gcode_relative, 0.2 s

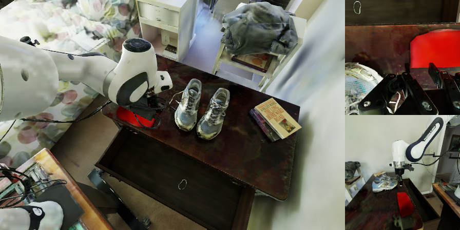R 572 -9 88, -1 -1 -100, -25 97 -1, 40. Camera 378 -298 709, 35 30 -89, 66 -75 1

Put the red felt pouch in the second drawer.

G91 G1 X-5.6 Y-2.2 Z-27.5 A-0.1 B0.1 C2.0 S40.2
